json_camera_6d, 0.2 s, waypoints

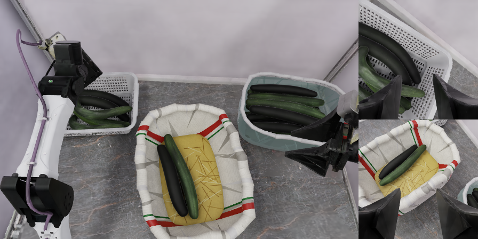R 241 49 519, -86 -21 47, 45 -77 46, 50. L -296 -152 814, -24 -41 88, 81 -59 -6, 43. Camera 888, 1 -49 -87
{"right": {"position": [0.241, 0.049, 0.519], "rotation": [-0.262, -0.605, -0.751, 0.447, -0.766, 0.461], "gripper": 0.050}, "left": {"position": [-0.296, -0.152, 0.814], "rotation": [-0.539, -0.696, -0.474, 0.807, -0.587, -0.056], "gripper": 0.043}}

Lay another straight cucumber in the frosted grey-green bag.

{"right": {"position": [0.241, 0.049, 0.519], "rotation": [-0.262, -0.606, -0.751, 0.446, -0.766, 0.462], "gripper": 0.051}, "left": {"position": [-0.290, -0.141, 0.787], "rotation": [-0.415, -0.807, -0.421, 0.908, -0.400, -0.127], "gripper": 0.043}}
